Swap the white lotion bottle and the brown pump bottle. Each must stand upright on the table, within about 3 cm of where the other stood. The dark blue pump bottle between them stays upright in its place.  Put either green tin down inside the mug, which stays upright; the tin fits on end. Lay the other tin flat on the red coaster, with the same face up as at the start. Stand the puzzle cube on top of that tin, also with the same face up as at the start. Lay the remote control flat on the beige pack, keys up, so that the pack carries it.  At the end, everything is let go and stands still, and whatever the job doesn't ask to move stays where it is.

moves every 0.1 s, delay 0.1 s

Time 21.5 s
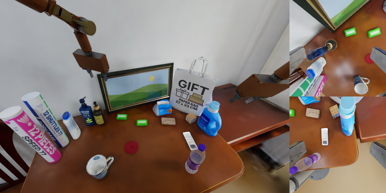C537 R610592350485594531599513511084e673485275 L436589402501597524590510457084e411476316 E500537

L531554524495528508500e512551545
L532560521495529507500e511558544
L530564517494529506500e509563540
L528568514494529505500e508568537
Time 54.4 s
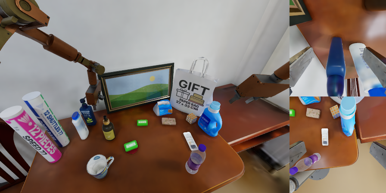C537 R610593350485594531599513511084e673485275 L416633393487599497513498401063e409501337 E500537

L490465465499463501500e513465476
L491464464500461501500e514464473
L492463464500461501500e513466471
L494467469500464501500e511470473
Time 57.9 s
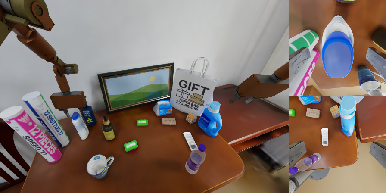C537 R610593350485594531599513511084e673485275 L394635372501599486600500509072e413497333 E500537

L500504500
L500503500
L500502500
L500503500
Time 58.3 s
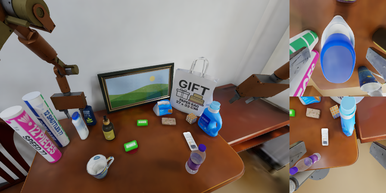C537 R610593350485594531599513511084e673485275 L394637372501599486600500509072e413498333 E500537

L500503500
L500502500
L500502500
L500503500
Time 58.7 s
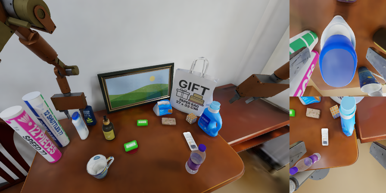C537 R610593350485594531599513511084e673485275 L394638372501599486600500509072e413498334 E500537

L500503500
L500502500
L500502500
L501503500
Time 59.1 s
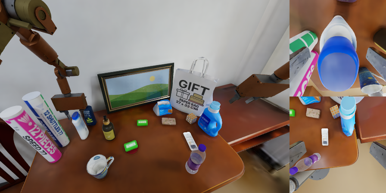C537 R610593350485594531599513511084e673485275 L394639372501599486600500509072e413499334 E500537

hold
hold
hold
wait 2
L500500500500500500460
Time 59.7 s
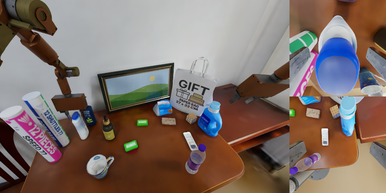C537 R610593350485594531599513511084e673485275 L394639372501599486600500509072e413499335 E500537

L500500500500500500460
L500500500500500500479
L500500500500500500490
L500500500500500500490
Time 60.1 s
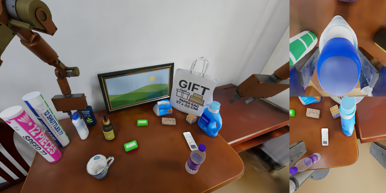C537 R610593350485594531599513511084e673485275 L394639372501599486600500509043e413497333 E500537

L500500500500500500490
L500477500
L500455500
L502456493
L503466485
L502482488
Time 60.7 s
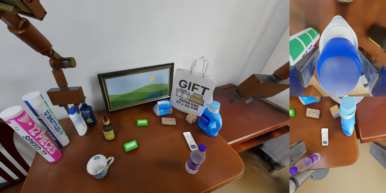C537 R610593350485594531599513511084e673485275 L395624367502599486600500509043e414490328 E500537

L501493497
hold
hold
hold
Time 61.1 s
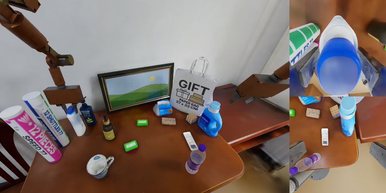C537 R610593350485594531599513511084e673485275 L395623367502599486600500509043e415488326 E500537

hold
L508501506500508500490e503503502
L530503521499527500490e509510506
L555505536499546500490e516517510
L570505542500554500490e519521511
L568503537501548500490e518520509
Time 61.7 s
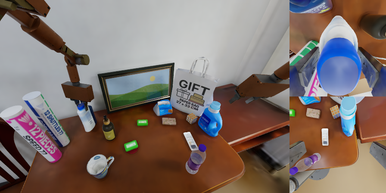C537 R610593350485594531599513511084e673485275 L411624378495599486592500461043e419491328 E500537

L547501523501531500490e513514506
L519501508500512500490e506506503
L503500501
hold
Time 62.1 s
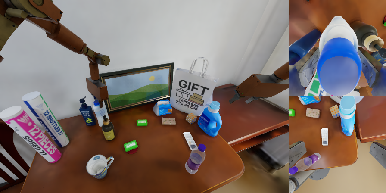C537 R610593350485594531599513511084e673485275 L427625385491599490571500430043e423497330 E500537

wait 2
L496507510e496510507
L485523530e487532523
L473535542e479548531
L473534529e482542525
